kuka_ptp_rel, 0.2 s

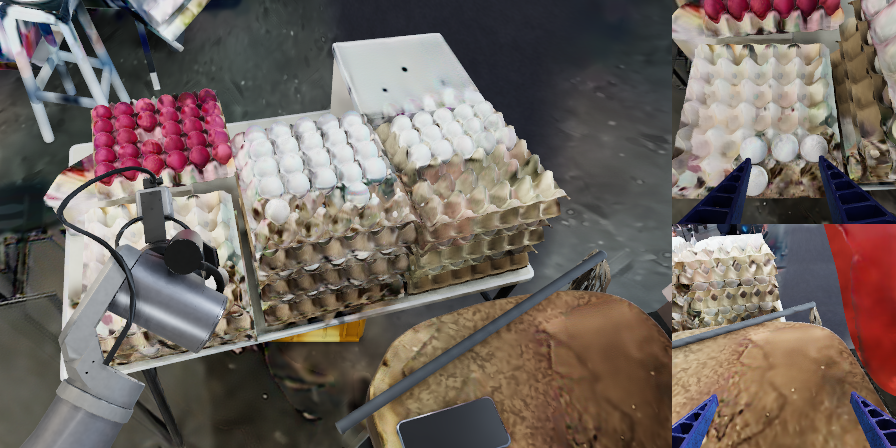R joints 42 -55 -7 -133 -23 2 -65, 334 -318 272, 92 26 -29, 26 -97 -3, 103. L joints -25 62 -4 -96 36 71 49, 520 477 284, 65 27 -71, 38 -92 0, 55. Camera 126 224 953, 60 2 -80, 12 -99 6

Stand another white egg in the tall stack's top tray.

L: PTP_REL {A1 1.91, A2 -0.18, A3 0.28, A4 0.01, A5 -0.38, A6 -1.69, A7 0.08}
L: GRIP(55.5)
